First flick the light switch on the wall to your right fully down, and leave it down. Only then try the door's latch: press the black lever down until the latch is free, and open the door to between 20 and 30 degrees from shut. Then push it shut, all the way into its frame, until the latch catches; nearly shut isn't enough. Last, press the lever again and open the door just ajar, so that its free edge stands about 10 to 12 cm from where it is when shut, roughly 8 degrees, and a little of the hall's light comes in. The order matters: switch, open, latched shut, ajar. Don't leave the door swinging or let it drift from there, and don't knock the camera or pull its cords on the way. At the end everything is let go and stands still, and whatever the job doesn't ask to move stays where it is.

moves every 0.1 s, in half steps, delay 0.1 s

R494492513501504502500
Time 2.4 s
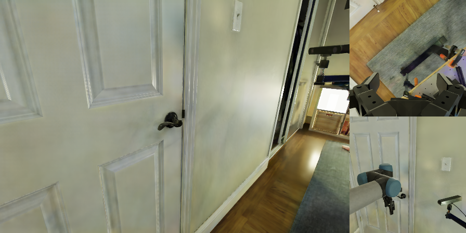C519 R602512334500600500600500509085

R476472551506512510500
R452442607511526521500
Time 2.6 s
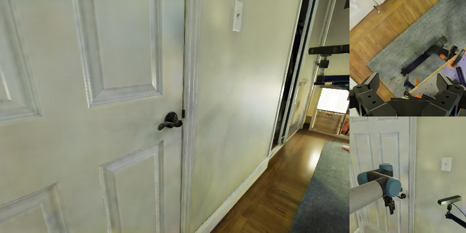C519 R600510337498600501600502506085

R431412666518540531500
R421388714520550539500
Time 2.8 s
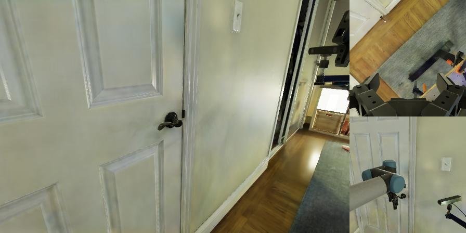C519 R594503350489599507599511495085

R423372754522554545500
R436362786524556551500
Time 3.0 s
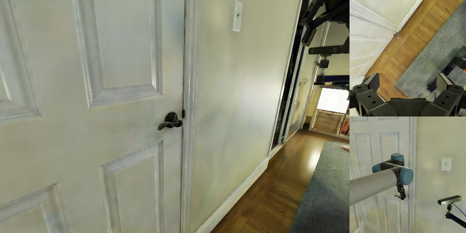C519 R587491373477596518594526480085

R465414686514536534500
R478414692514534536500
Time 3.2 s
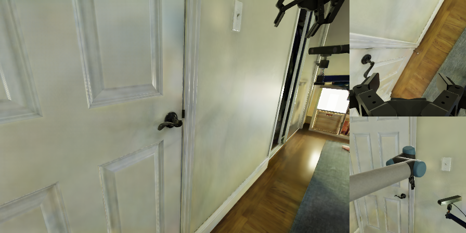C519 R582479397467590528585541468085

R490402718517536541500
R494416691514530536500
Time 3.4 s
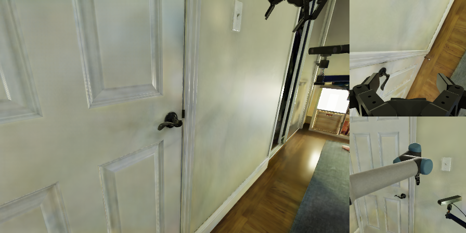C519 R581471414460584536576553462085

R508428675513526535500
R521424684515526538500
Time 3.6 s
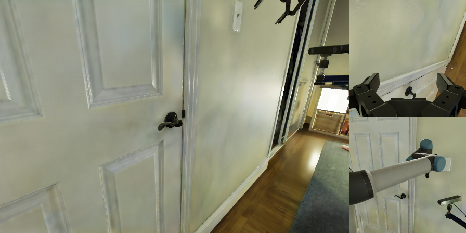C519 R581465427455579542568560459085

R536406731519532547500
R541430683516524540500
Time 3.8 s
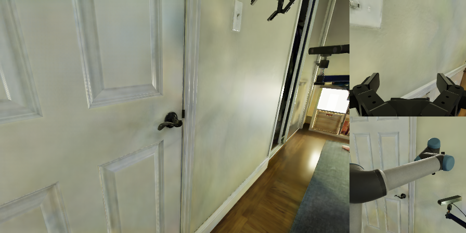C519 R584455449449568553553573457085

R537452635511516528500
R526476581506510517500
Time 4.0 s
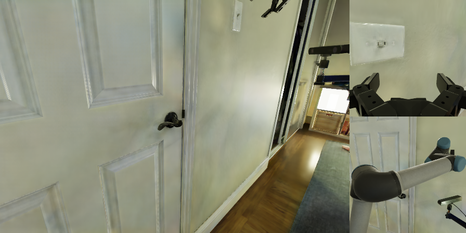C519 R587450463445560559542580458085

R513492535503504508500
R505504508
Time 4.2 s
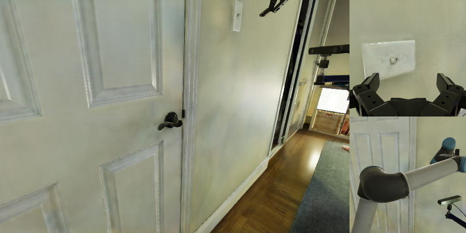C519 R589448467444557560539582458085

R501506502
R501506502
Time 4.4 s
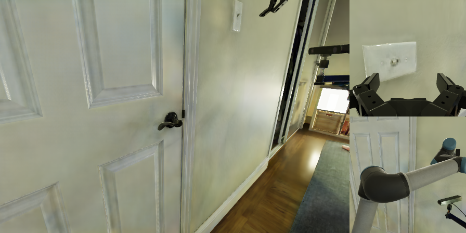C519 R589448468444557561539582459085

R501506502
R501506502
R500504500
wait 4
R494508509
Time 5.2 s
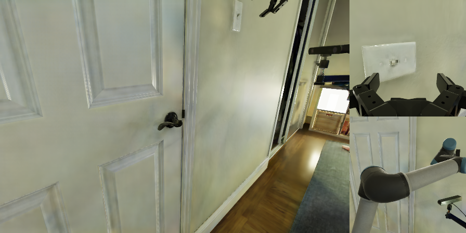C519 R589448468444557560539582458085

R489516516
R484518522
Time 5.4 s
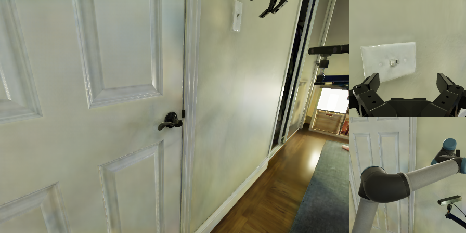C519 R588450469444557560539582458085

R482516521500498500500
R485508514
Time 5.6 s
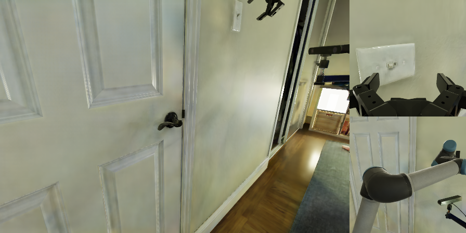C519 R587452471444557560539582458085

R488510515
R485510517
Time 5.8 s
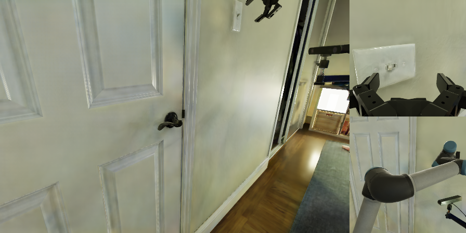C519 R586453472444557559539582458085

R481514522
R481512522500498500500
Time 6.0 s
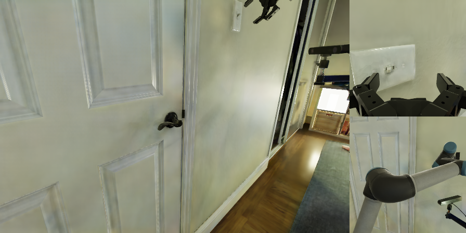C519 R584455474444557559539582458085

R488508515
R487506513
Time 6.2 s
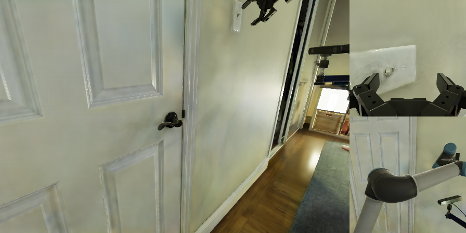C519 R583456476443558559539582458085

R484506512
R486512511
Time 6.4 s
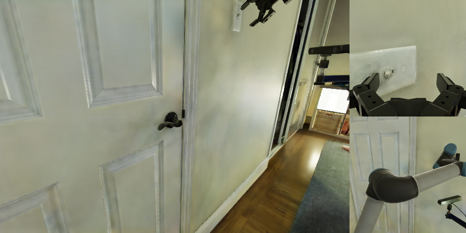C519 R582457477443558559539582458085

R493514507
R497516502
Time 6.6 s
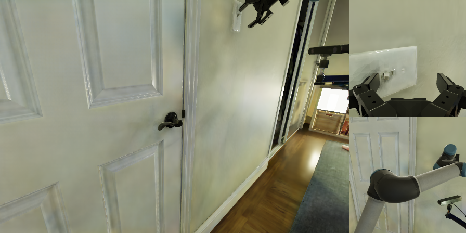C519 R581458477443558559539582458085

R497518502
R497518499
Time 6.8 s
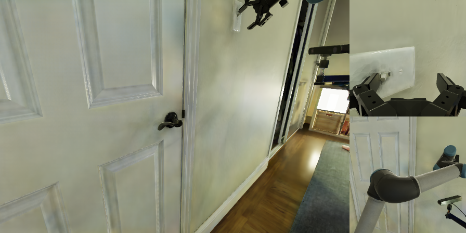C519 R581460478443558559539582458085

R497518499
R501516497
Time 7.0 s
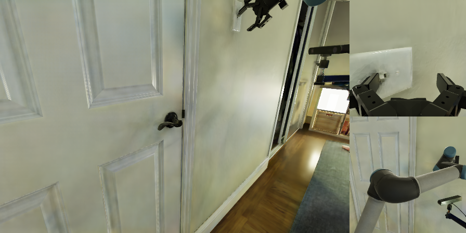C519 R581462478443558559539582458085

R502510496
R506506491
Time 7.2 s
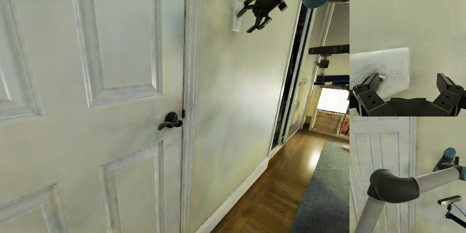C519 R581463478443557559539582458085

R510506486
R512506485
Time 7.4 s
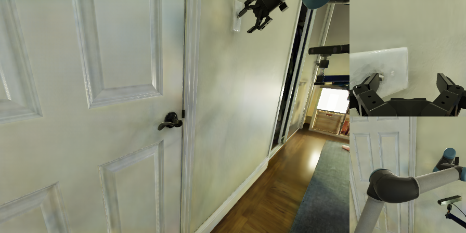C519 R582463477443557559539582458085

R510502486
R511490484
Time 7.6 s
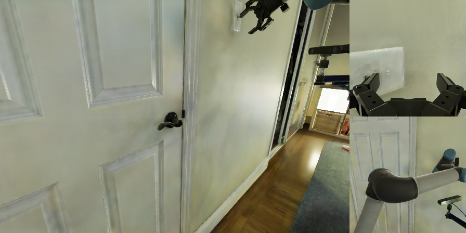C519 R583465476443558559539582458085

R513478480
R515470476
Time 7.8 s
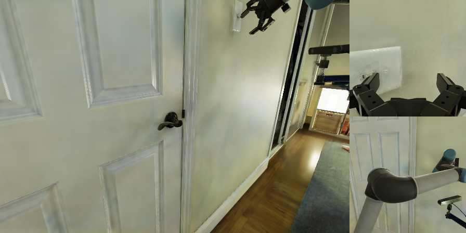C519 R584464474443558559539582458085

R514470474
R510476479
